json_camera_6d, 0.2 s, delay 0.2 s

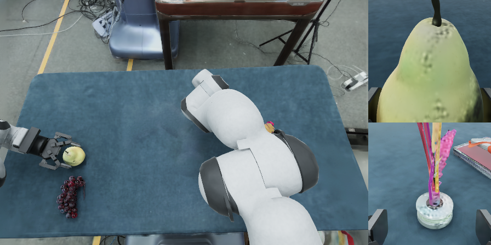R 281 54 851, 69 72 10, -68 69 -27, 70. L -434 132 833, 90 35 26, -23 88 -41, 74. Camera 851, -1 -40 -91
{"right": {"position": [0.281, 0.054, 0.851], "rotation": [0.266, -0.116, -0.957, -0.675, 0.686, -0.271], "gripper": 0.070}, "left": {"position": [-0.434, 0.132, 0.833], "rotation": [0.376, -0.307, -0.874, -0.227, 0.884, -0.408], "gripper": 0.074}}

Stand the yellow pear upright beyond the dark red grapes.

{"right": {"position": [0.277, 0.052, 0.857], "rotation": [0.285, -0.119, -0.951, -0.685, 0.669, -0.289], "gripper": 0.070}, "left": {"position": [-0.435, 0.136, 0.842], "rotation": [0.357, -0.305, -0.883, -0.230, 0.887, -0.400], "gripper": 0.059}}
